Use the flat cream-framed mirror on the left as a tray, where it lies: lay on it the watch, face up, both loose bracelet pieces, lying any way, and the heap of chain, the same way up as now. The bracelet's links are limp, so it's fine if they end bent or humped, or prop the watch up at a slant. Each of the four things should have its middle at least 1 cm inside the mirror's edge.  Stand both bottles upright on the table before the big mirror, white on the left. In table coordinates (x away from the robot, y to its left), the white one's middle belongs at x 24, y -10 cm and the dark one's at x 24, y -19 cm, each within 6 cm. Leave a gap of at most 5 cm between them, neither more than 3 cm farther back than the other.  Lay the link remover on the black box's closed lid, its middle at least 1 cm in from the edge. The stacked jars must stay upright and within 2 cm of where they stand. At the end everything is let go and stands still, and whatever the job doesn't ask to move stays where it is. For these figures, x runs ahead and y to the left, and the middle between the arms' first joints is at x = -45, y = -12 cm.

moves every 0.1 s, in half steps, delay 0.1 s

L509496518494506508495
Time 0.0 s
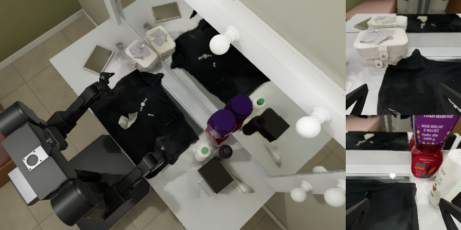C573 R498800302571537560565498424099e416811219 L421801392569538561566501425099e327810325

L521494534487514514495
L533474574489520521484
L538470596485524530488
L544470613482528537480
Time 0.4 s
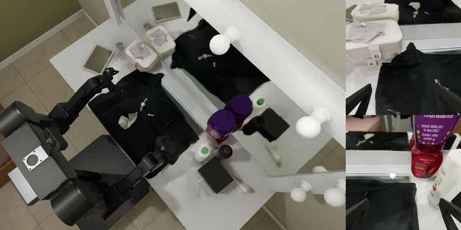C573 R498800302571537560565498424099e416811219 L425802395571552548557498418088e329809335

L547474618481530542487
L547480618484530545480
L546486612485530547488
L541504591487522538485
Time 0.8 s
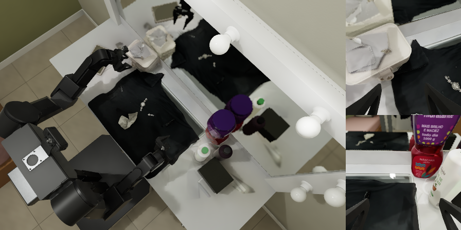C573 R498800302571537560565498424099e416811219 L436795418560577521532500405057e344790370

L535520576489514530492e553396582
L522540540491508521494e528432549
L507550529496500517500
L501526512498500509500
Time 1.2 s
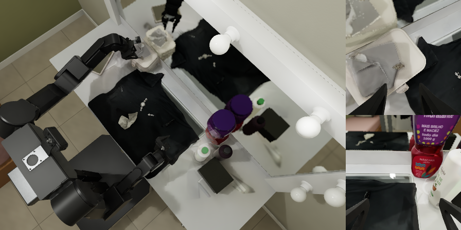C573 R498800302571537560565498424099e416811219 L444798429548587510523499403045e354773385

L501508504
L505492503
L507490502
L506490501
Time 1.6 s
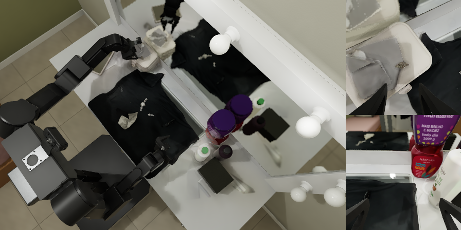C573 R498800302571537560565498424099e416811219 L443801430546588509523498403044e355772386

L504494501
L504496499
hold
hold
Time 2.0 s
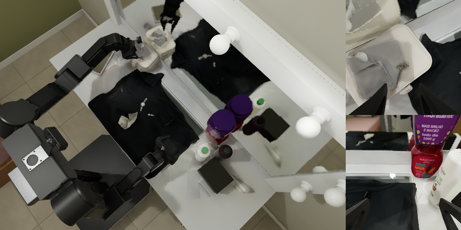C573 R498800302571537560565498424099e416811219 L443800431546588510523499403044e355772386

hold
L516514504500494500500
L529530509500490498500
L532540505498490499500
L524542506499490502500
L514532505498494500500
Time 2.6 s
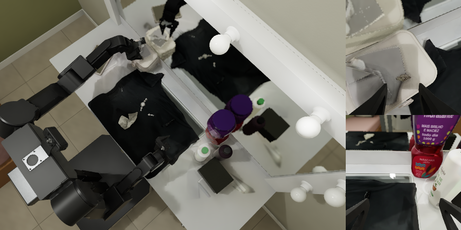C573 R498800302571537560565498424099e416811219 L449805432546588514528500404044e360772385

L507524504
L503522503
L500522502
L502514500
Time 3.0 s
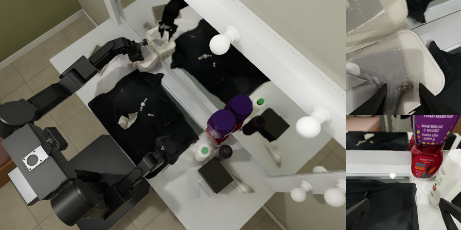C573 R498800302571537560565498424099e416811219 L450810433545588514531499405044e362771385

L502506500
L500500500500498500494
L500500500500498500494
L502500500500500500488
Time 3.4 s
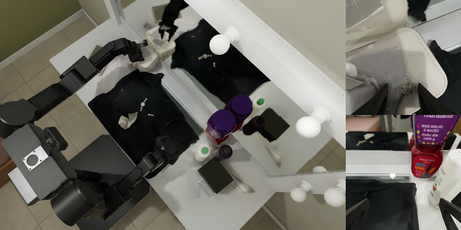C573 R498800302571537560565498424099e416811219 L450811433545588514531499405041e362771385

L501500498500500500488
L502498500500500500488
L500498500500500500488
L500500500500500500488
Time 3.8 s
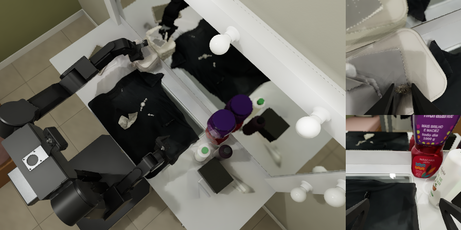C573 R498800302571537560565498424099e416811219 L450811433545588514531499405023e362771385

L500500500500500500488
L500500500500500500494
L500500500500500500494
L500490500500500500494
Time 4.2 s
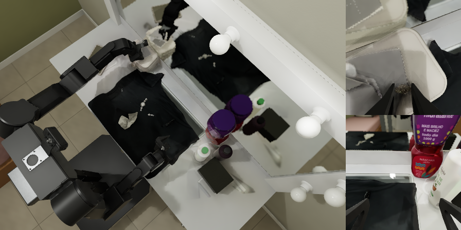C573 R498800302571537560565498424099e416811219 L450811433545588514531499405023e362771385

L500480500500500500504
L496464499
L489454498
L486448501
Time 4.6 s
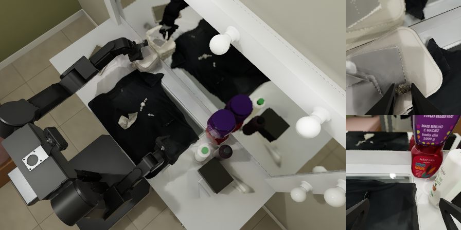C573 R498800302571537560565498424099e416811219 L450808432543589513530499405023e362771385

L476456504
L479476507
L484496504e481498507
L488510501e485498506
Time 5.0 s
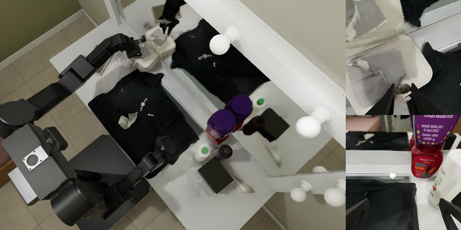C573 R498800302571537560565498424099e416811219 L449799432545588514530500405023e361771385

L484512504
L486510503
L488510503
L488510503
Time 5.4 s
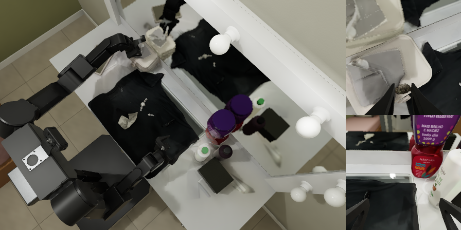C573 R498800302571537560565498424099e416811219 L449799432545588514530500405023e360770386

L492510500
L496506499
hold
hold
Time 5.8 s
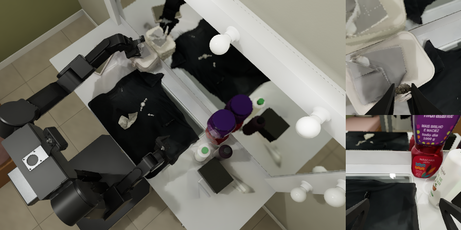C573 R498800302571537560565498424099e416811219 L447800432545588514531499405023e358771386

hold
L477500508500500500490
L455500517
L414502535
L390500546
L372500556
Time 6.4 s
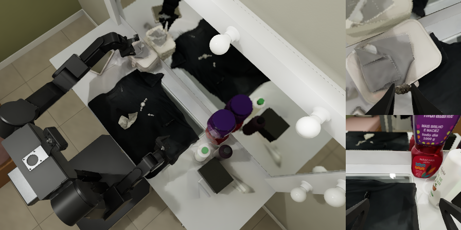C573 R498800302571537560565498424099e416811219 L437801435545588513530499404023e350771387

L367502555e397476515
L369516555e400472510
L365532556503498505490
L376556547
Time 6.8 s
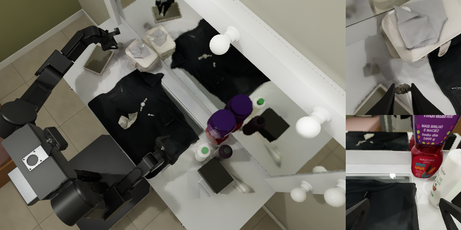C573 R498800302571537560565498424099e416811219 L411801446546588515529501404022e330767389

L377574545497496503490
L377584545495494503490
L376586549495492505490
L400584537495492505490
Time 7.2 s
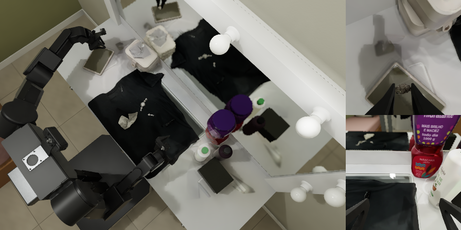C573 R498800302571537560565498424099e416811219 L390814454547587515528501404022e319763389

L422578527495494505490
L459568516
L483554514498494500490
L504536507
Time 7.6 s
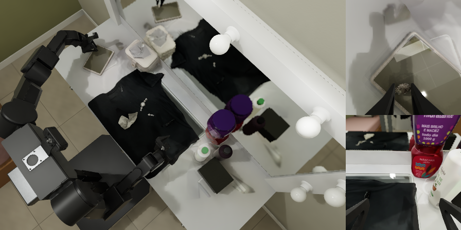C573 R498800302571537560565498424099e416811219 L375829459544588515530501405022e319760391

L514532497
L516518500
L513512503
L514504505498500499519
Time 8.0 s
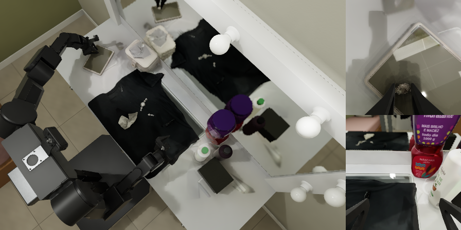C573 R498800302571537560565498424099e416811219 L374836459544588515531501405022e323760392

L515498502498500499519
L517494504500498498514
L515494501
L515496501
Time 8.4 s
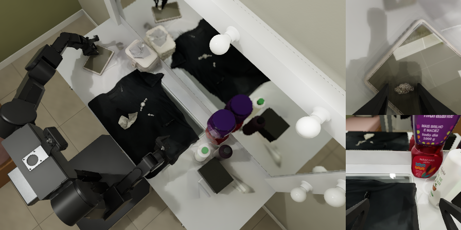C573 R498800302571537560565498424099e416811219 L374837459543589514531500405039e325759393

L516496500
L510500500
L510498500
L505496503
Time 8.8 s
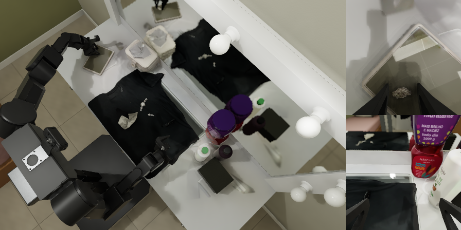C573 R498800302571537560565498424099e416811219 L375837459544589514531500405039e325760392

L503494503
L503496503
hold
hold
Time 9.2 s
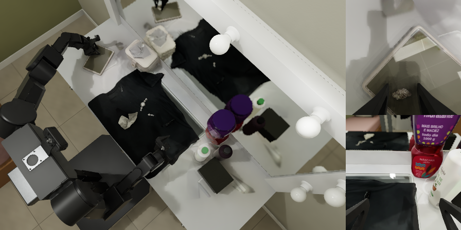C573 R498800302571537560565498424099e416811219 L376836459545588514531500405039e325760393

hold
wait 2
L500478498500506500500
L500456498500510502500
L504436499500522502500
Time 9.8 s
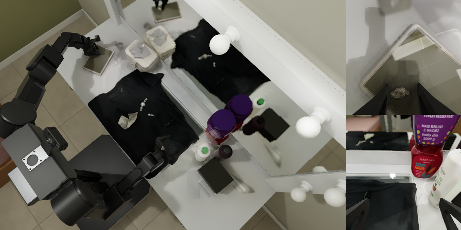C573 R498800302571537560565498424099e416811219 L376836458543589513530499405039e325759393

L497432497501534506500
L506444490502536510500
L515460476502536510500
L530486437503546514500
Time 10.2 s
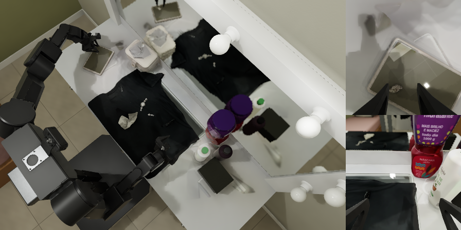C573 R498800302571537560565498424099e416811219 L379824454542591501505498400039e326753395

L551492415505558513500
L565500394505566511500
L559512389506566517500
L568514382505568513500
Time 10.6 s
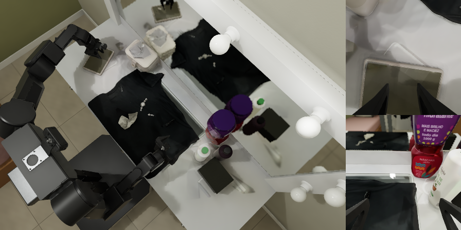C573 R498800302571537560565498424099e416811219 L386821442532594491473500404039e326754395

L570510384507568513500e532500505
L567508385509568512500e537492507
L564500390513570511500
L577488395514568505500
